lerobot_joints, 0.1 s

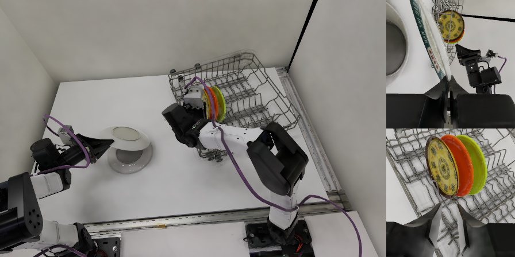R joints 44 108 72 -8 59 26, 413 -96 141, 87 -35 -36, -29 -94 20, 26. L joints 17 85 24 41 60 -74, 321 236 151, 71 -69 -18, 16 -10 98, 3. Camera -118 -34 846, 56 -3 -83, -8 -100 -2
{"right_j1.pos": 44.4, "right_j2.pos": 107.8, "right_j3.pos": 72.2, "right_j4.pos": -7.6, "right_j5.pos": 58.5, "right_j6.pos": 25.9, "right_grip.pos": 30, "left_j1.pos": 17.5, "left_j2.pos": 85.1, "left_j3.pos": 23.6, "left_j4.pos": 40.7, "left_j5.pos": 59.9, "left_j6.pos": -73.8, "left_grip.pos": 4}

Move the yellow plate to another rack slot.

{"right_j1.pos": 42.7, "right_j2.pos": 110.2, "right_j3.pos": 73.2, "right_j4.pos": -10.7, "right_j5.pos": 58.8, "right_j6.pos": 27.7, "right_grip.pos": 30, "left_j1.pos": 19.9, "left_j2.pos": 87.6, "left_j3.pos": 21.8, "left_j4.pos": 48.2, "left_j5.pos": 63.5, "left_j6.pos": -75.1, "left_grip.pos": 0}
